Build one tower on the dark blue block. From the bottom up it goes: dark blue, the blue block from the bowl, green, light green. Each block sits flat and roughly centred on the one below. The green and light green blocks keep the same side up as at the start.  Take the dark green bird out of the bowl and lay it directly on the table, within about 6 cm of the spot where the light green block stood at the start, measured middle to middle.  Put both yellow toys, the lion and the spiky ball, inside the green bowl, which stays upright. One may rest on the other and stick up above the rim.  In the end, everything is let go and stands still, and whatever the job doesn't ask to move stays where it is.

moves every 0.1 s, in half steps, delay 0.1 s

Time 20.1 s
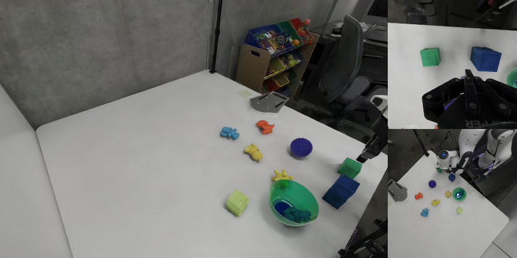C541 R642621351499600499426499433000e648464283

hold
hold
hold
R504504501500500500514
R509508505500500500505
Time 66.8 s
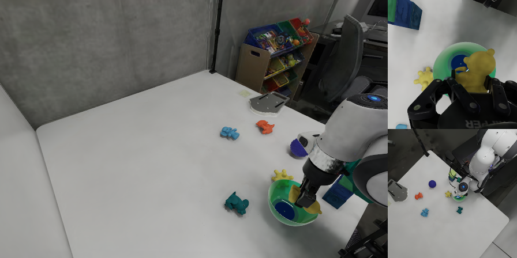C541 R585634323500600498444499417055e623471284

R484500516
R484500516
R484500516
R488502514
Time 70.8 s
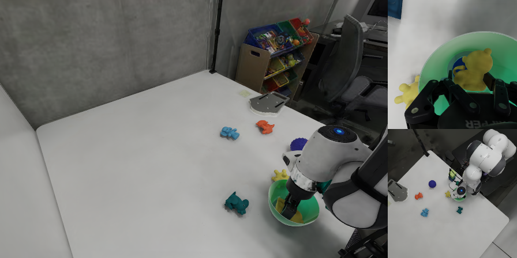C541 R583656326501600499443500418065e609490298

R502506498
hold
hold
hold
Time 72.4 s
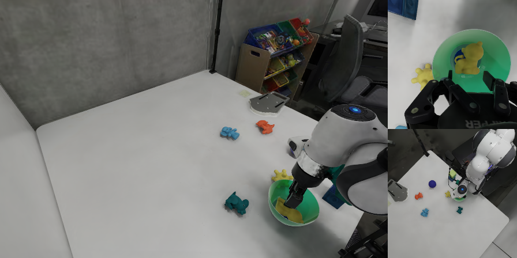C541 R582640328500600501442501418065e617477289

R522444527485562496507
R521470546479582497507
R519492560477596497511
R516504568475604497500
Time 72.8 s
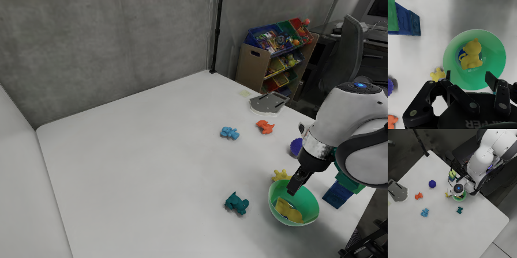C541 R585632333501600496420499440073e623472286

R514514571475608497509
R510520573473610496505
R508526572473608496508
R504528572473604498500
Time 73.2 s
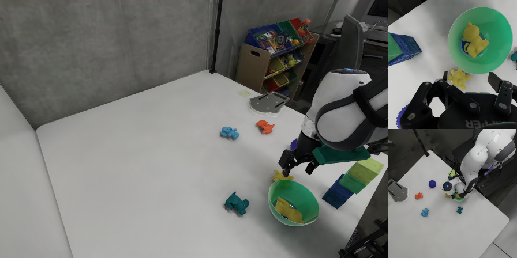C541 R589632344498599487400497492082e624475291

R501538564478586499506
R498546557480568501500
R493548539484544502500
R490546526488526504500
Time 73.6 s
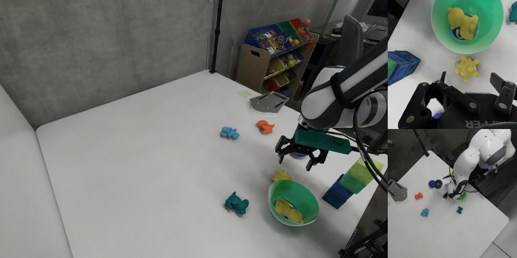C541 R592636354493598482406500534088e623480298

R486532512490512503500
R484518502492506503500
R484506498493504505500
R485500496493504505500
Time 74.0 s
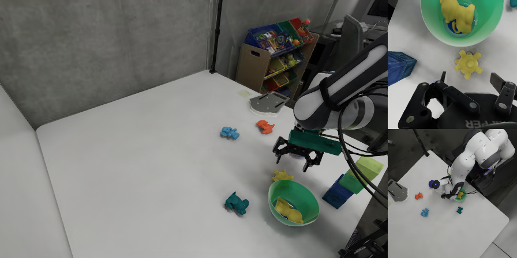C541 R592641357492598480409501540088e621485302

R485498494493504505500
R485498494493504505500
R487498496495502505500
R492500497
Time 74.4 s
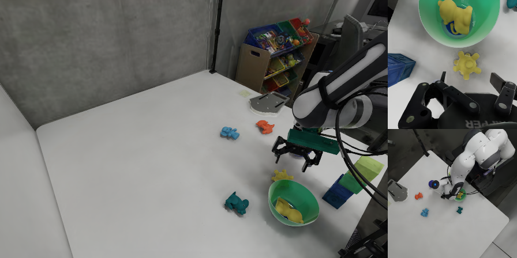C541 R591641357491597479409501542088e621485302

R495502497
hold
hold
hold
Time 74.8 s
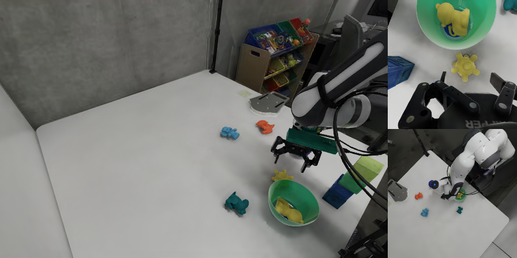C541 R590641356490597478410501543088e621485303

hold
hold
hold
hold
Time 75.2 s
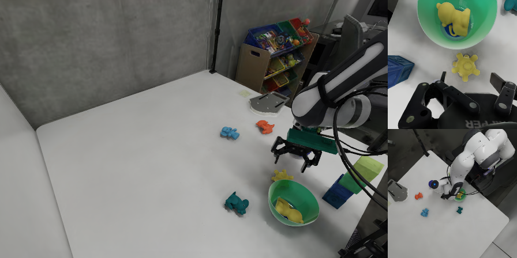C541 R590641356490597478409500542088e622485303

R496508503500506500500
R493516507500514500500
R490538503500516500500
R490558497502516498500
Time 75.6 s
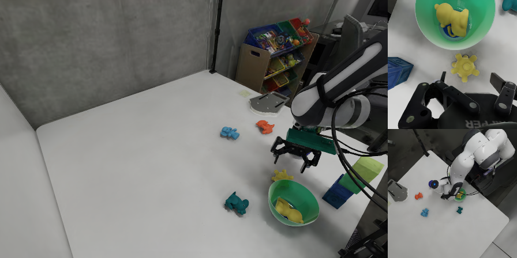C541 R590642356488597477410500544088e621486303

R491574495504512497500
R491584491504508497500
R491576495504506497500
R492566499504504497500
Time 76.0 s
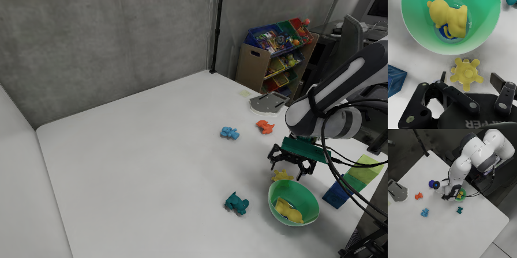C541 R588651354487597477412500548088e619491307

R496548501
R500532500
R503518504
R503508506
